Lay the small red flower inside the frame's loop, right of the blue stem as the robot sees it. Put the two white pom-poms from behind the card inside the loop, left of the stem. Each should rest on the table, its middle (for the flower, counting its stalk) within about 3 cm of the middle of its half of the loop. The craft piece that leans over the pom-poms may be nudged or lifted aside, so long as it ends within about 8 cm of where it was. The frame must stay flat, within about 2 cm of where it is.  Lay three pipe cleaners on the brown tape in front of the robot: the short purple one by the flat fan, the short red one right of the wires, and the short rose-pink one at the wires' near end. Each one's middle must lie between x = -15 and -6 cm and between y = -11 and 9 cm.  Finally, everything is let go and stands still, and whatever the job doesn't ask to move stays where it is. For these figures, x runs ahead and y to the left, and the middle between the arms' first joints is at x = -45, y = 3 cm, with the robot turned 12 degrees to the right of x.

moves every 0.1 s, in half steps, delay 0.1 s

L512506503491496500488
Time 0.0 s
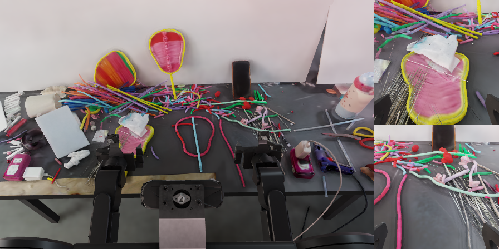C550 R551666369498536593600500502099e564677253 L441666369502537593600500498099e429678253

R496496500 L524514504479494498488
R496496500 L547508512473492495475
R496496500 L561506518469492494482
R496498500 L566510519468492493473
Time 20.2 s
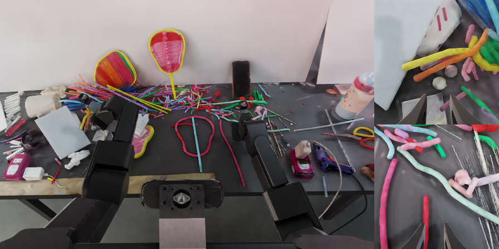C550 R545681392493579561599500512019e578664294 L402672401433570523531499595023e431648322

R501488473517500503500 L510506502e521504502
R508488488507502501500 L508502503e521504502
R511490499 L513506500
R508494499 L508502503
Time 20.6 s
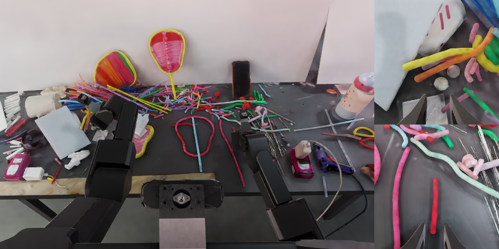C550 R543681387491572568599500513019e579667285 L402673400433571521530500595023e433648322

R508496499 L503500503
R508496499 L503500503
R505498498 L503498503
R503502497 L503498503
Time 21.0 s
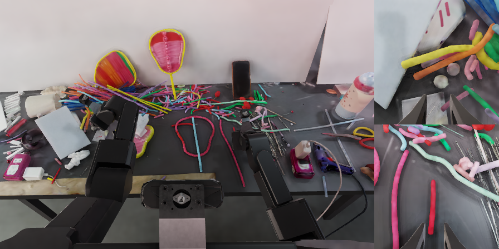C550 R544680387491572569599500513019e579667285 L403673401433572521531500595023e433648322

hold
hold
hold
hold
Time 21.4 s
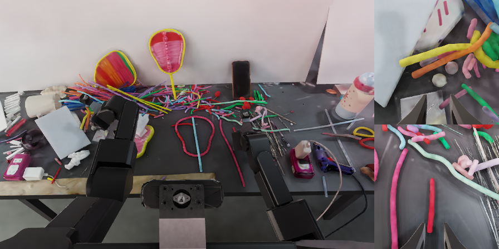C550 R545680386491572569599500512019e579667285 L404673401434572521531500595023e433648323

hold
R495506504500502500500
R492512506500506500500
R489520505
R477524504
R483530501
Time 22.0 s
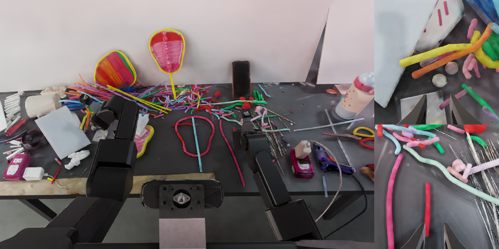C550 R545680388494570571600499509019e578668285 L403673401434572521531500595023e433648323

R488532497
R488526497495500502493
R488520497495500502493
R486514498
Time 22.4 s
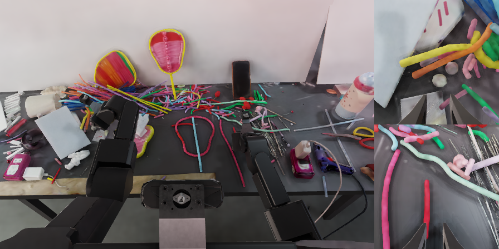C550 R545682388494570571600499508014e577668284 L403673401434572521531500595023e433648323

R487512500
R487512500
R491508500
R493504499
